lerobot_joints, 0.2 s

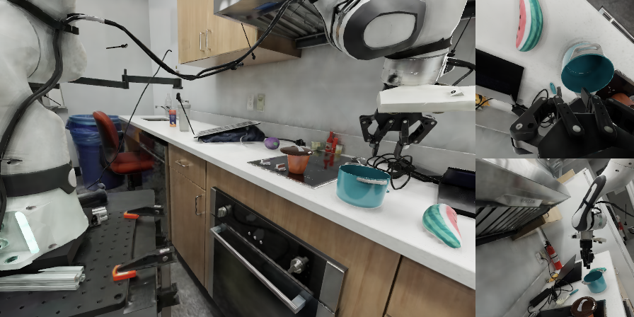R joints -25 29 11 -98 20 140 -78, 716 -141 131, 31 24 -92, -74 67 -8, 42. Camera 200 -465 233, 37 89 -26, 93 -37 5
{"j1.pos": -25.1, "j2.pos": 29.3, "j3.pos": 11.4, "j4.pos": -98.2, "j5.pos": 19.7, "j6.pos": 139.9, "j7.pos": -77.9, "grip.pos": 47}

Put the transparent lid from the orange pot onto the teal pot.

{"j1.pos": -21.1, "j2.pos": 25.3, "j3.pos": 9.9, "j4.pos": -102.5, "j5.pos": 14.1, "j6.pos": 137.8, "j7.pos": -74.0, "grip.pos": 47}
